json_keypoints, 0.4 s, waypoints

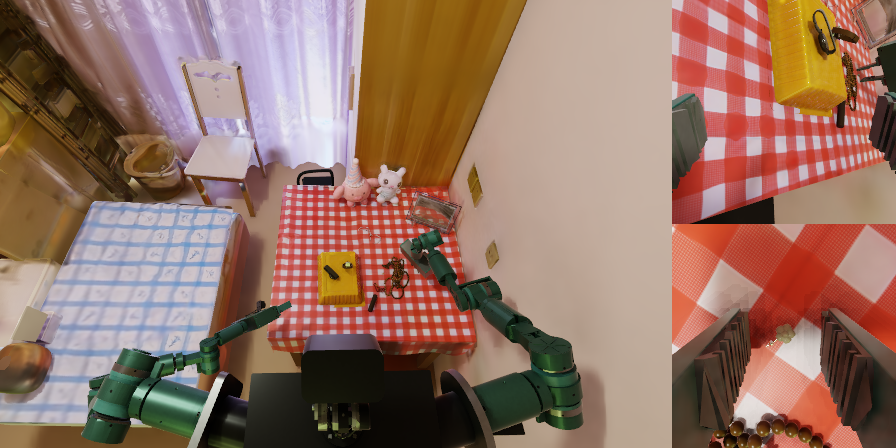R 580 -347 18, 19 -21 -96, -82 -57 -3, 34. L 359 208 148, 57 -62 -54, -6 -69 72, 79. Camera -95 8 1383, 55 -1 -83, -2 -100 0
{"right": {"points": [557.5, -321.2, 133.5, 602.0, -331.2, 19.2, 557.6, -362.0, 17.4]}, "left": {"points": [290.7, 282.0, 212.6, 356.5, 173.9, 183.8, 362.4, 241.9, 112.1]}}

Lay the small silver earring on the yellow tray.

{"right": {"points": [558.8, -321.0, 130.1, 600.9, -333.0, 16.0, 563.2, -359.2, 14.1]}, "left": {"points": [290.7, 282.0, 212.6, 356.3, 173.5, 184.0, 362.2, 242.2, 111.6]}}
